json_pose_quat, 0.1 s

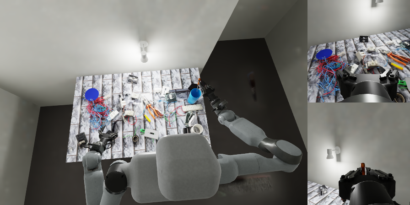R 550 -305 342, 90 43 -1, 43 -90 0, 13. L 296 334 221, 78 -22 -58, -27 -96 -1, 89. Camera 53 41 1354, 33 -1 -94, -7 -100 -1
{"right": {"position": [0.550, -0.305, 0.342], "rotation": [0.156, -0.691, -0.157, -0.688], "gripper": 0.013}, "left": {"position": [0.296, 0.334, 0.221], "rotation": [0.058, 0.881, -0.126, 0.452], "gripper": 0.089}}

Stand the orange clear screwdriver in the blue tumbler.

{"right": {"position": [0.551, -0.306, 0.338], "rotation": [0.155, -0.690, -0.155, -0.689], "gripper": 0.000}}
